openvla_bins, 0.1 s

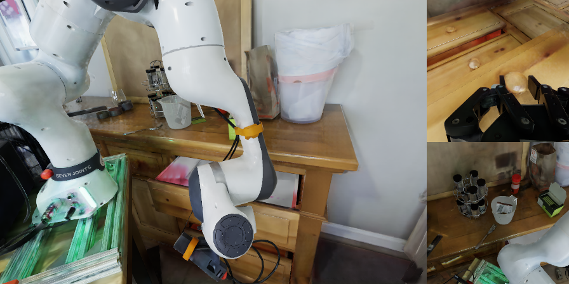R -10 248 668, -14 28 95, -81 -59 6, 42. Camera 344, -9 -88 -46

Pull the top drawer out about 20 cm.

125 131 122 128 128 128 3
